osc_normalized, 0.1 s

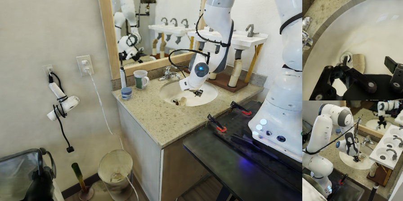R 494 -25 -31, 54 -38 -75, -80 -51 -32, 88. Camera -159 633 489, 74 -40 -55, -48 -88 -1

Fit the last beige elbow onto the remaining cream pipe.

[0.003, 0.014, -0.027, 0.024, -0.007, 0.026, -1.00]
